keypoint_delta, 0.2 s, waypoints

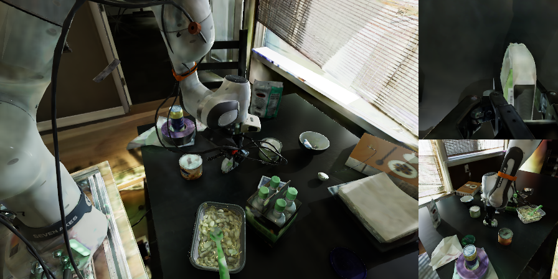R 78 612 587, 1 100 0, -70 1 71, 37. Camera 641, -1 65 76, 100 1 0

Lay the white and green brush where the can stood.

R499498501473500527524500474
